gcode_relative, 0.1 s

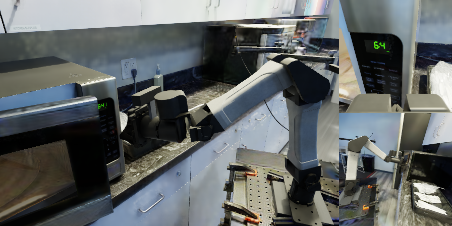R 520 112 176, 97 -22 -13, -22 -98 -2, 0. Camera 227 605 503, 27 -87 -41, -96 -29 -1

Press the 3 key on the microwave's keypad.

G91 G1 X2.2 Y0.8 Z-0.9 A0.0 B0.1 C0.3 S0.0
